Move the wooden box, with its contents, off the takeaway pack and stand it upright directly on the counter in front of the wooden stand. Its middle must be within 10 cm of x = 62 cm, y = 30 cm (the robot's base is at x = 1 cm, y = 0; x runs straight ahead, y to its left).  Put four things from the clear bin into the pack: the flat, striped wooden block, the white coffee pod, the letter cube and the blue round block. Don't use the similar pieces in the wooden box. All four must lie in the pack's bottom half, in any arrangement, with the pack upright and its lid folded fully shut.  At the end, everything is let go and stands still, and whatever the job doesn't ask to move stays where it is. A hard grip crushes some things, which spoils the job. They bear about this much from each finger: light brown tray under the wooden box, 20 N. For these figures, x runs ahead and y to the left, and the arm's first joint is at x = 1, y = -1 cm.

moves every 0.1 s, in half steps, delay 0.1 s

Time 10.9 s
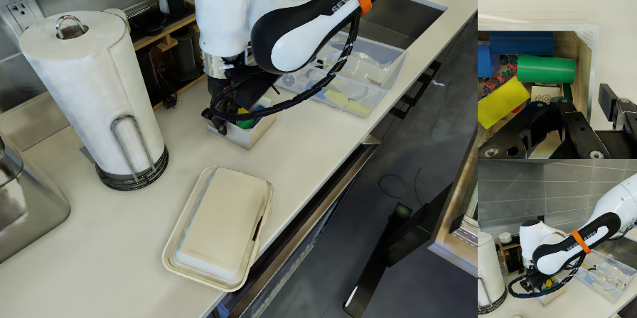C553 R492634370499600500443500418034e602520374

R505500497
R505500497
R504500499
R504498499
hold
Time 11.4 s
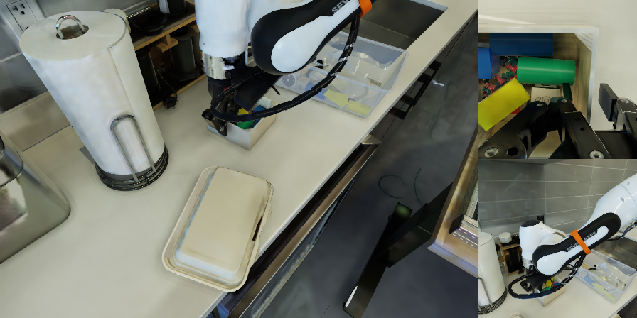C553 R493635370500600500443500418034e602520374

hold
R502474501
R502450501
R502412499
R504380495
R519384451502494513540
R537402409507490525540
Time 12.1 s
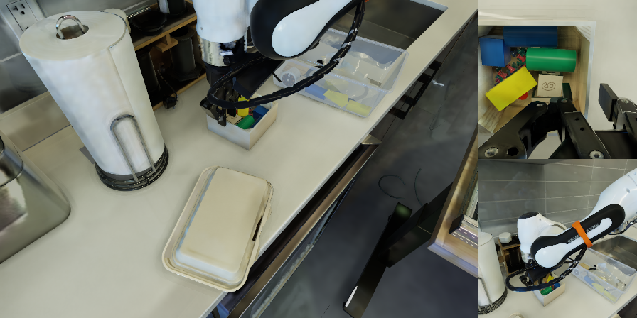C553 R492625371499600503443502418035e605516373

R563442364513484535540
R584472341519484543531
R599490333524482547522
R608494334523482550512
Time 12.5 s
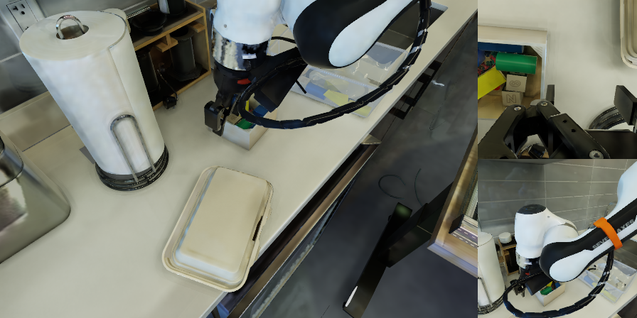C553 R494616352482598509451499413068e612504365

R609492343522484552500
R606488346520484552500
R602490347517484549500
R594494344513484548500
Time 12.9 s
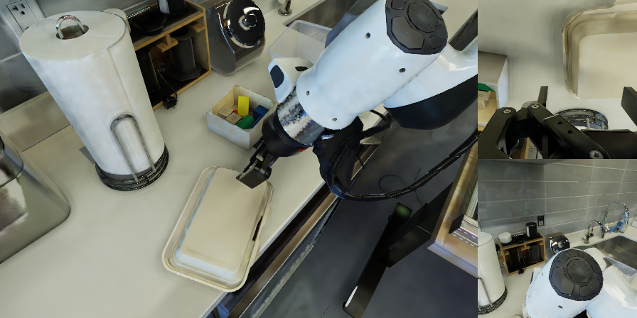C553 R506616328456588520461502408076e621495352

R584518358508488538500
R574542376504492528500
R557556415502496515500
R540564441498500508500
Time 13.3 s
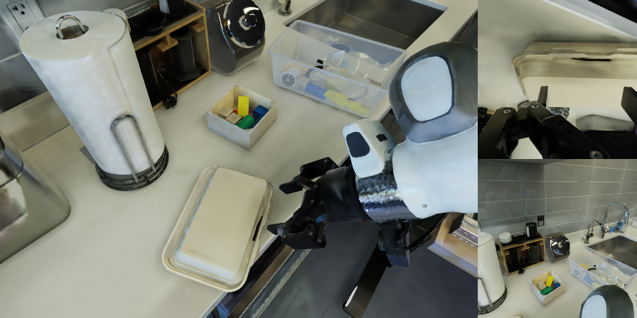C553 R516619306438575522468502405076e624492341

R524552468
R515536486
R509522490
R505512489
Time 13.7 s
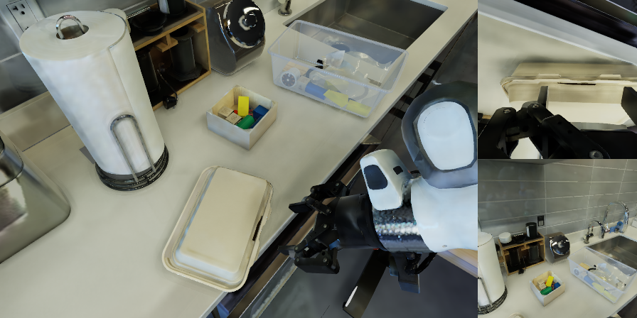C553 R520624302436574523468502405076e622494338

R505510489
R505510489
R507510490
R507510490
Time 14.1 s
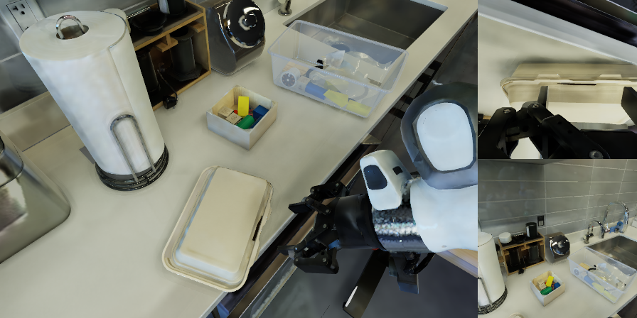C553 R519625302436574522468501405076e622494338

R505506491
R505504491
R502500494
R501500496
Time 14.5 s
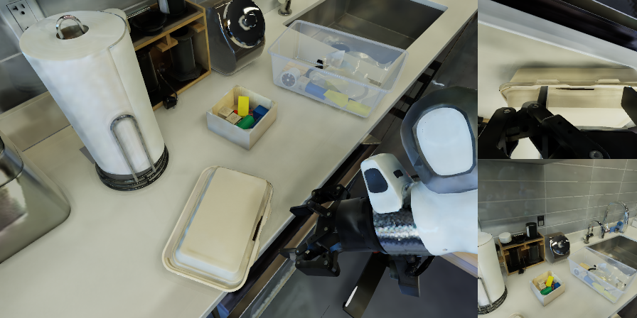C553 R520626301436574522468500405076e622495338

hold
hold
hold
hold
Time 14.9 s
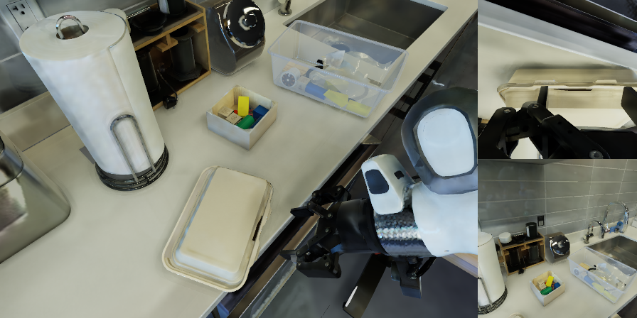C553 R520626300436574521468500405076e621495338

hold
R497518503503500505500
R494538505503500509500
R492564506506500514500
R489580507509502517500
R481580507509502517500
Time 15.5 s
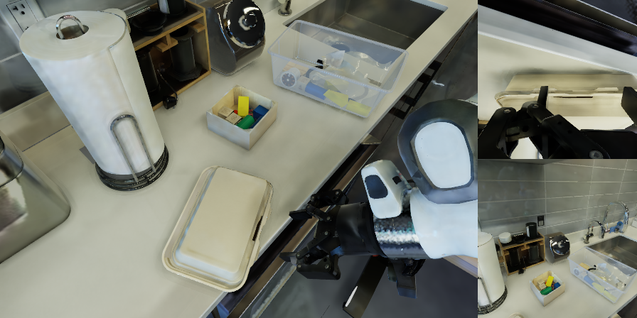C553 R520631301433571521470499405076e619497337

R472572502509502517500
R461544505506502514500
R453522509505502510500
R450504512504502507500
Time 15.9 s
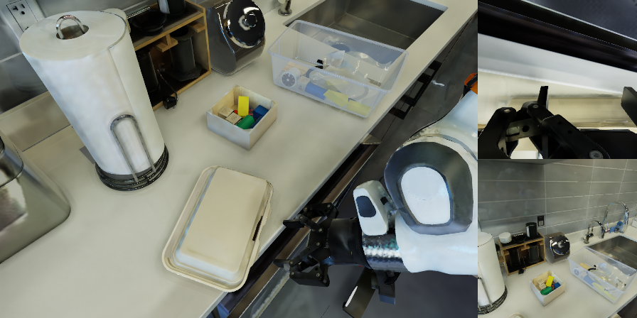C553 R518641301429567522470499405076e612504335

R452494515505502506500
R465494513505502506500
R481498509
R489500507
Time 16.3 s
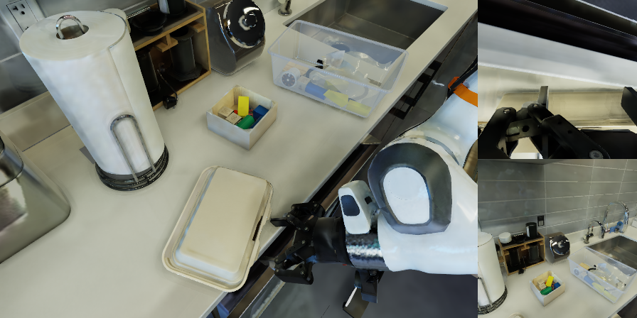C553 R512641302428565523469498405076e610506335

R496502507
R496500507
R496500507
R496500507
R496498505
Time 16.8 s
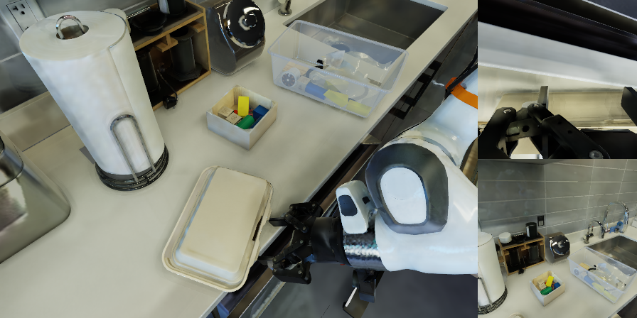C553 R511641303427565523468498405076e609507335

hold
hold
hold
hold
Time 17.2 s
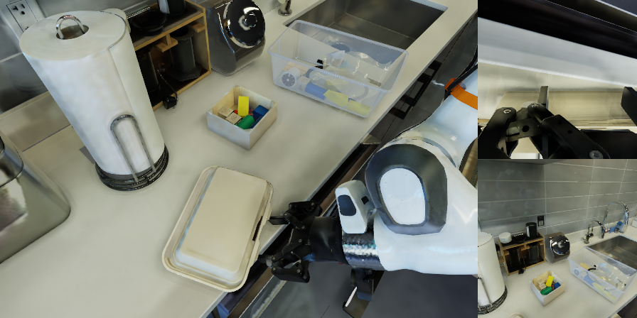C553 R511641303427564524468500405076e609507335

R502490501
R501480502
R501470502
R503460503
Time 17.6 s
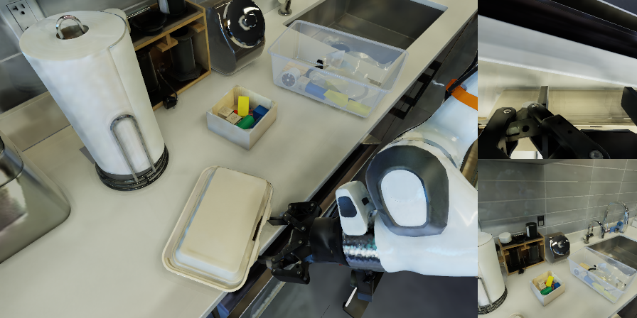C553 R511640303427564524469500405076e610507334

R503452505
R505448506
R507444506497502495500
R508440509496502493500
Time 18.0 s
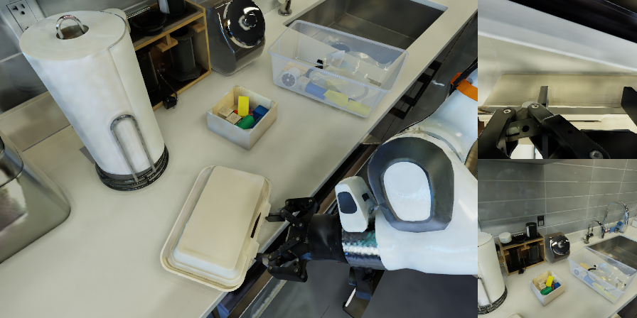C553 R508635303426562524469501405076e611505335

R505432510492502485500
R502424515490502478500
R488414519488502471500
R475406522485500466500
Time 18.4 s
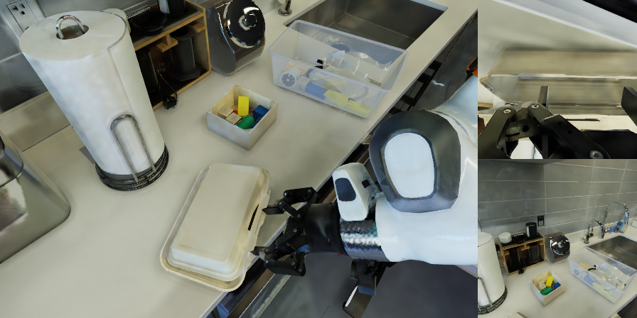C553 R507627303429566525468502405076e615501337

R460406522484500464500
R448410520482498461500
R439420517480498461500
R430430517480496461500
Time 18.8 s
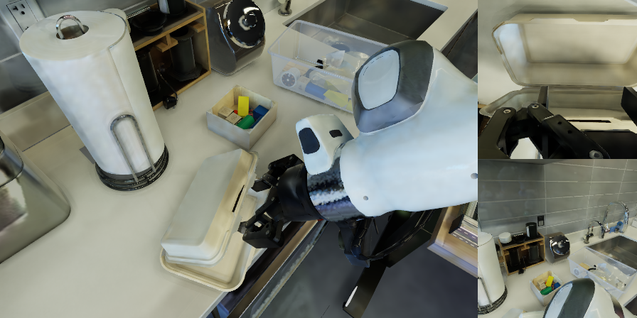C553 R500614308443579522467503406076e618497342

R422442518480496461500
R415454521481498459500
R409472517482498461500
R406482514481500465500
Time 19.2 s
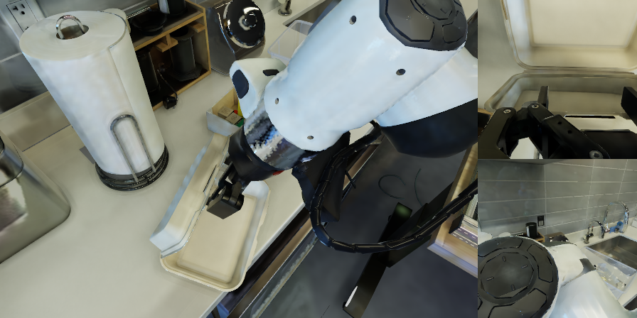C553 R490604312460590517468503405076e614500348

R407494510485500475500
R412502509486500483500
R420506510488502490500
R426506509489502495500
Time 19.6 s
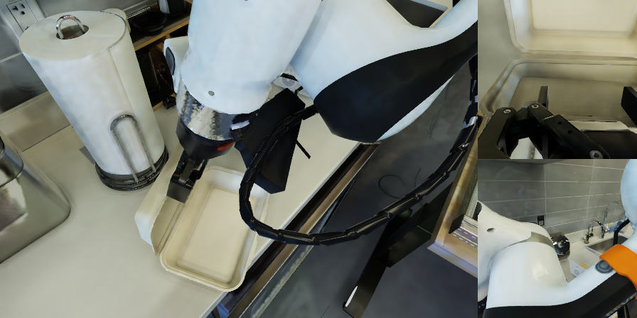C553 R479602316470594513470504405076e606509350

R449502504491502495500
R468496497490502497500
R483492493490502497500
R492488491492502498500
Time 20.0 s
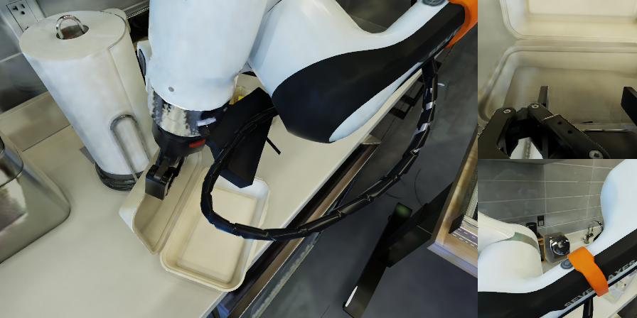C553 R472604317471595512470503405076e601516350

R495486494493502496500
R497488495493504496500
R497490497494502498500
R498496499
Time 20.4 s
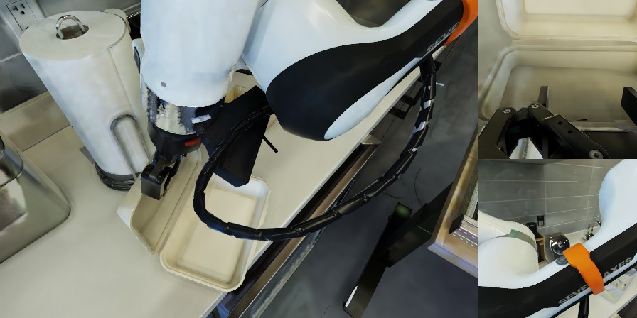C553 R471603316472595510469501405076e600517349

hold
R501502502
R501502504
hold
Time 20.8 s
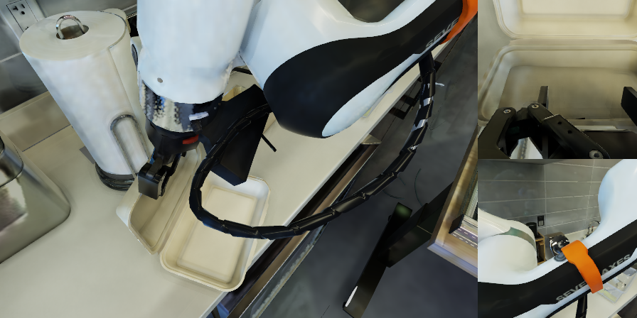C553 R471603316472596509469500405076e600517350

hold
hold
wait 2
R526500491499498496500
R548498485498496493500
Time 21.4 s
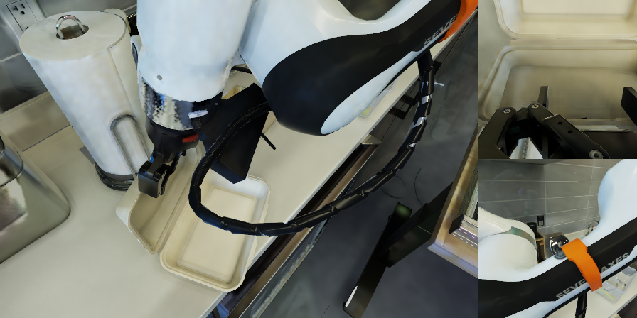C553 R471603316472596509469500405076e600517350

R589498474498492487500
R623494472499490483500
R651488497502482480475
R668486525504474480475
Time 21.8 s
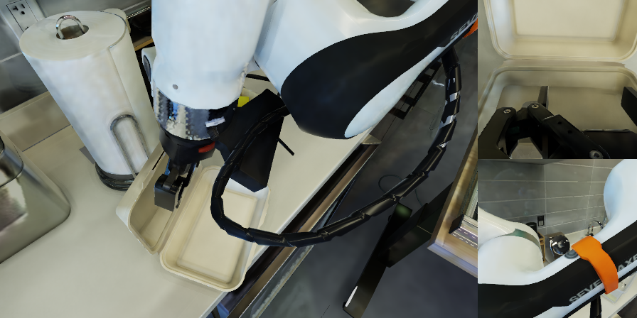C553 R479604311478597504473498404075e603513352

R655488588509466484477
R641492638514458489487
R620498671516454496500
R607502682515452498500
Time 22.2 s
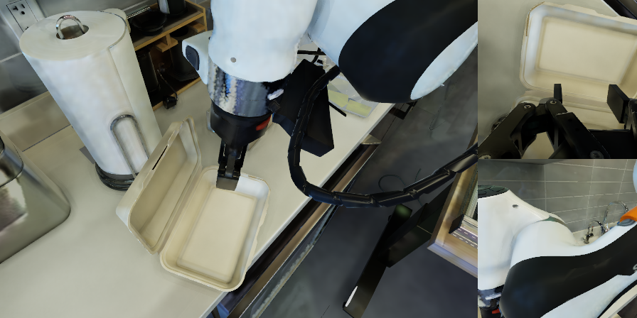C553 R499603323486599503494502400051e614501358

R601504680515450500500
R599502673515448500500
R596500668514446502500
R595498666516446503500
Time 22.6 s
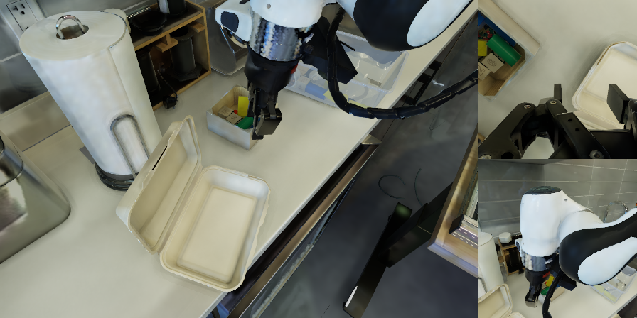C553 R508604347487599504518507402051e624493365

R593496665516446503500
R591496665516446503500
R590496662516446503500
R588496662516446503500
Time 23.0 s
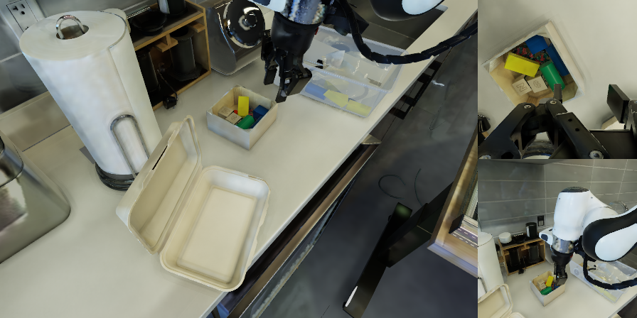C553 R519605372486599506544511411051e634488368

R586496661516448503500
R584496660516448503500
R581494662516448503500
R579494663516448503500
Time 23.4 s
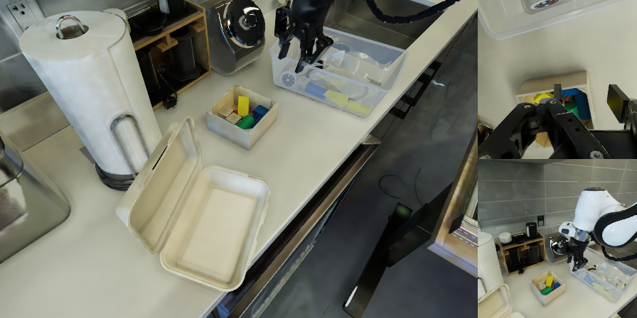C553 R530606397485599507567515427051e641486370

R573506655514456502500
R568518645514462502500
R551530609510476503500
R536540577507486504500
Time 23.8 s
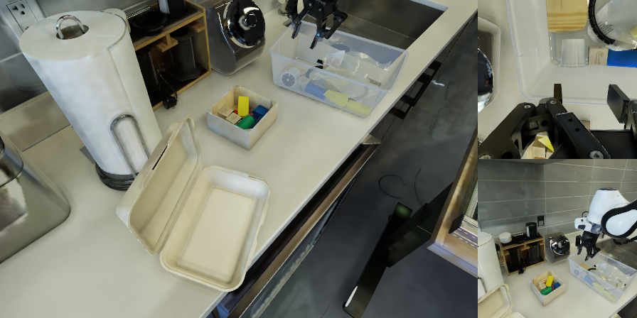C553 R540607420484598509582518445051e645486373

R517532541505494504500
R507522519505496504500
R501508511505498504500
R502500509505498504500
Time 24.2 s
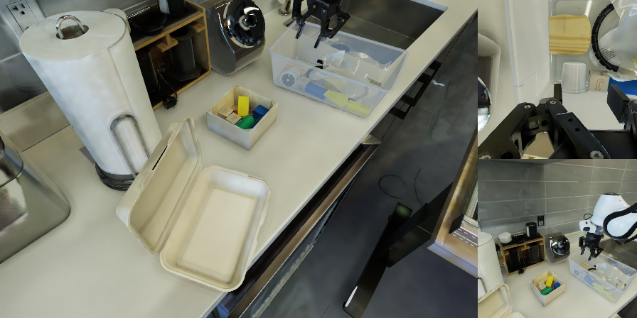C553 R544612427483598508584518448051e645487377

R503498511508498502500
R503498509508500502500
R503500509506500502500
R507500506
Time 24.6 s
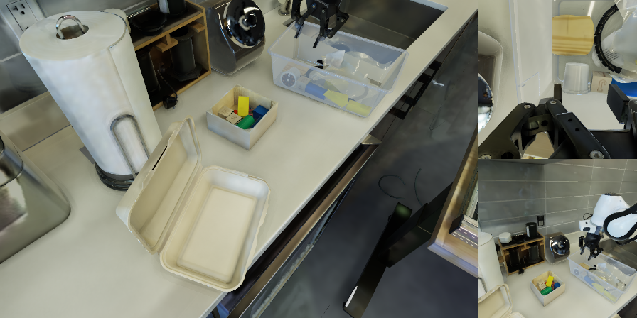C553 R543612427482598509584520450051e645487378

R506500502
hold
R502496499
R501496498
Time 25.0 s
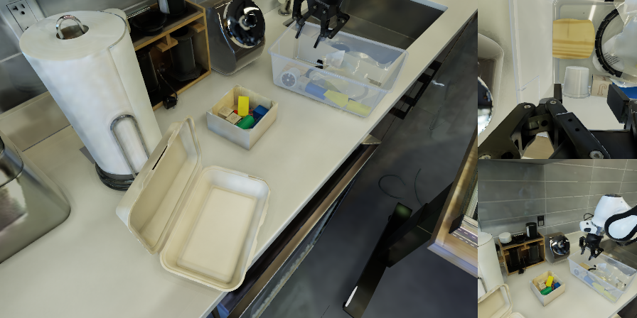C553 R544612428482598510584521450051e645487378

R501496498
hold
hold
hold
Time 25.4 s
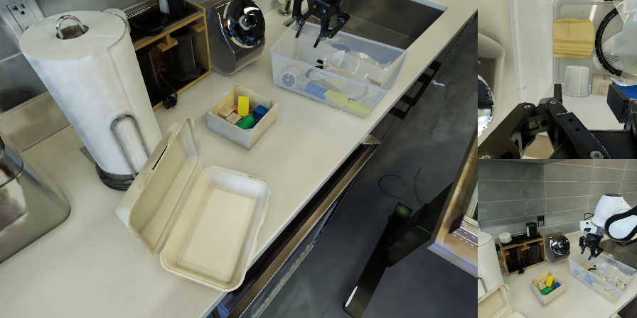C553 R544612428482598511584521450051e645487377

hold
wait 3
R488522507
R475544513
R471572512
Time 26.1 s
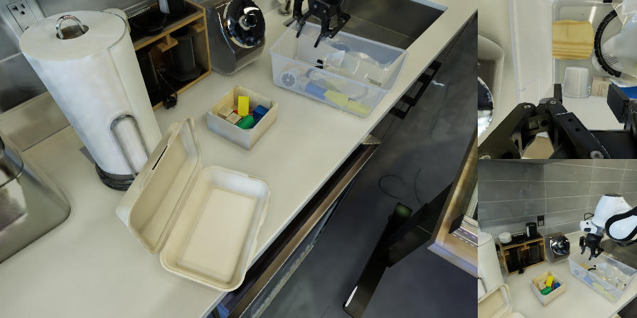C553 R544612428483598511584521450051e644487378

R465594513
R466602511
R468600509494500505500
R471586508
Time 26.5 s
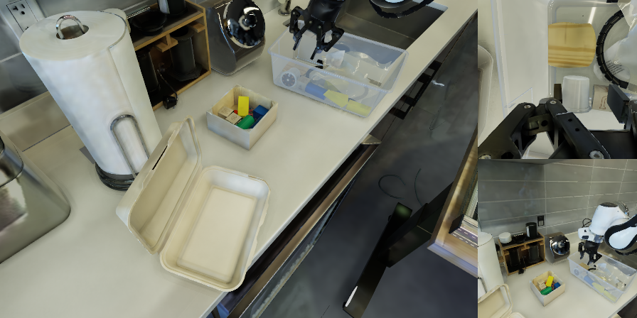C553 R543623429484598512584520450051e640491383

R472572509
R472558509
R472550509
R474544509
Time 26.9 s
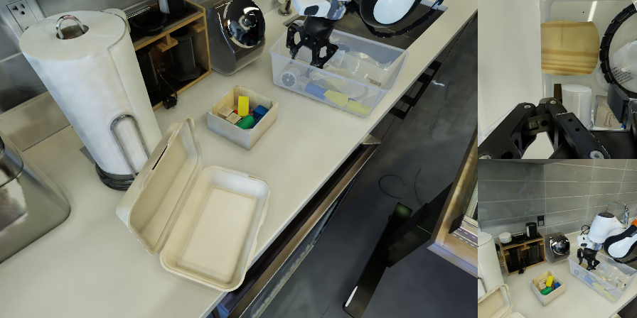C553 R543633429483598511584520450051e636496388

R479544508
R481534507
R481524507
R481516507
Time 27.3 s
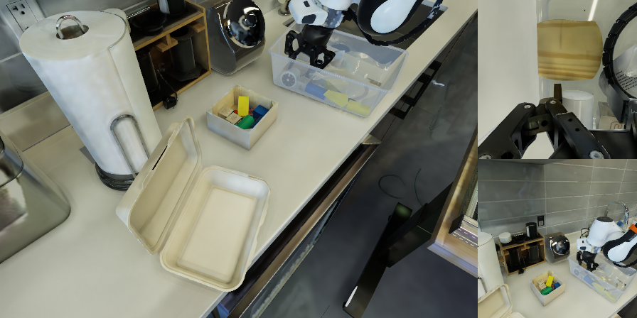C553 R542638429483598511584520450051e634499390

R481510507
R481510507
R481510507
R484510506
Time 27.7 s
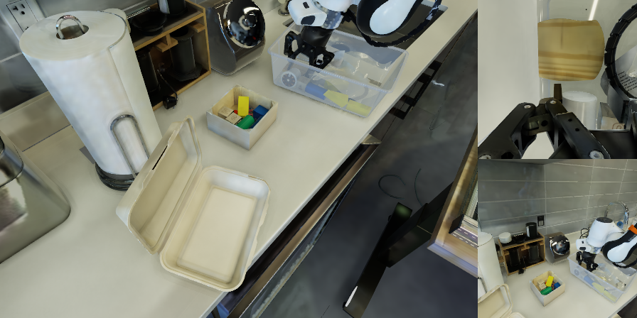C553 R542638429482598511584520450051e633499391

R488508505
R493506502
hold
hold
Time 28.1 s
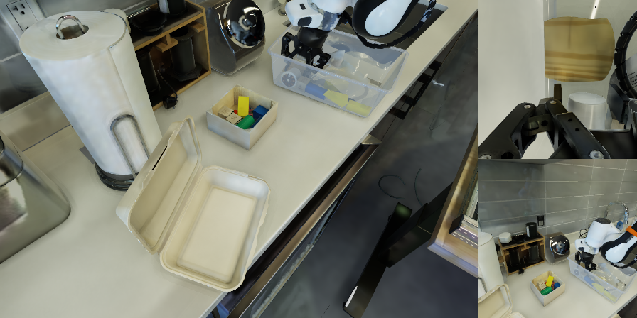C553 R540639430482598510584521449051e632501392

hold
R502496499
R502496499
R502496499
R504496501
R504496501
R504496501
R504496501
R504496501
R504496499
R504498499
R504498499
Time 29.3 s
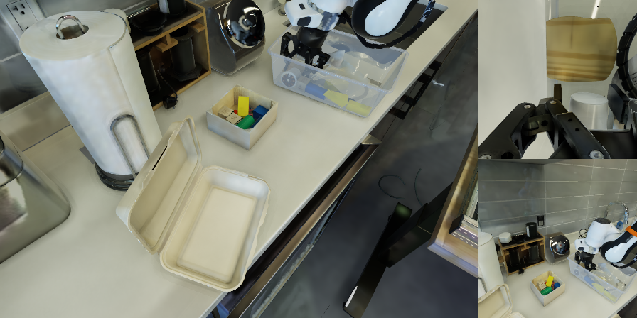C553 R539639430481598510584521449051e632501392

R505500497
R505500497
R505502497
R505502497501500498460
R505500497501500498460
R502500499501500498460
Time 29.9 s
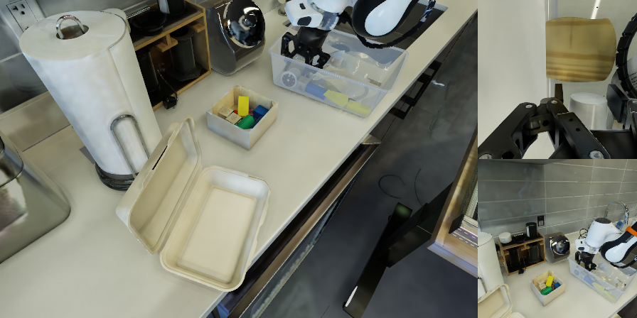C553 R540639430482598510584521449044e632501392

R501500498501500498462
R500500500501500498464
R500500500501500498464
R500500500500500500464
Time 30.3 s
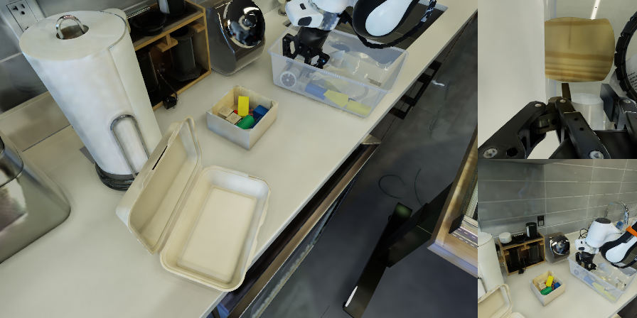C553 R540639430482598510584521450036e633500392

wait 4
R506476500
R511450499
R513402498
R514362494
R517328491
